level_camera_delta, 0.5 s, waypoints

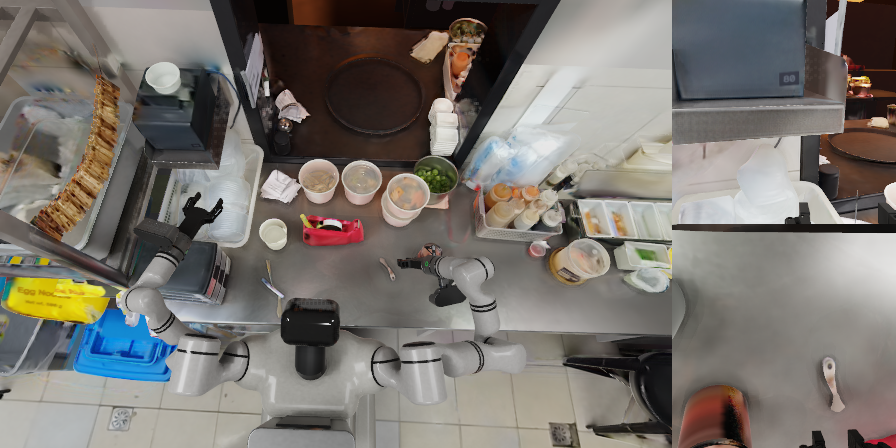R 237 1092 352, -31 88 35, -94 -24 -23, 25. L -349 921 476, 29 23 93, 96 -2 -29, 62. Camera 1185, 2 92 40, 100 -2 0

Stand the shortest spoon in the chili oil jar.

R440547533456464458501
